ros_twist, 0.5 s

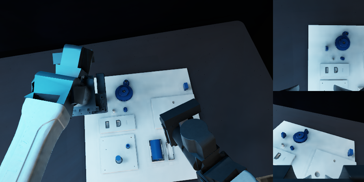R 338 -151 92, 86 14 -49, 21 -98 8, 28. L 401 76 152, 37 -5 -93, -12 -99 1, 73. Camera 152 -4 769, 41 -10 -91, -23 -97 0

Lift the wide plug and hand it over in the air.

right_twist: {linear: {x: 0.057, y: -0.131, z: -0.027}, angular: {x: 0.15, y: -0.51, z: -0.36}}
right_gripper: {position: 0.028}
left_twist: {linear: {x: -0.001, y: -0.001, z: 0.001}, angular: {x: 0.00, y: 0.00, z: 0.00}}
left_gripper: {position: 0.073}
